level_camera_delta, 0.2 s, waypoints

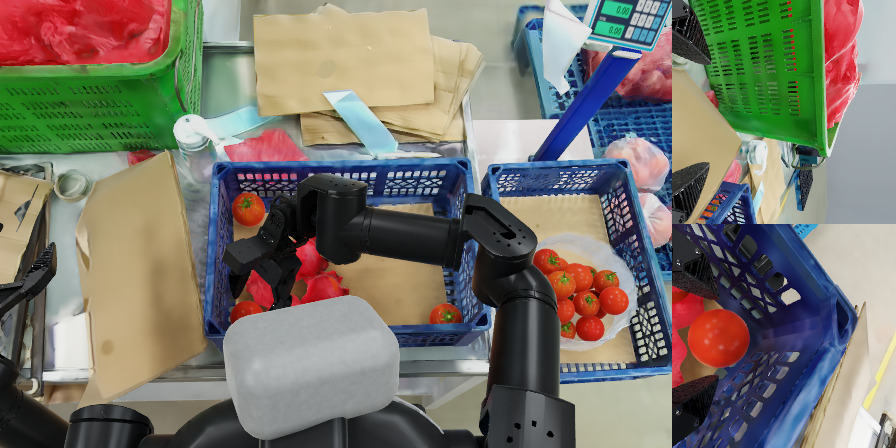R -158 1107 277, -39 79 -47, -70 7 71, 75. L -487 888 356, 33 26 91, 94 -1 -34, 92. Camera 1397, 1 92 38, 100 -1 0

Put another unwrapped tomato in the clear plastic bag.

R497506497500500500501
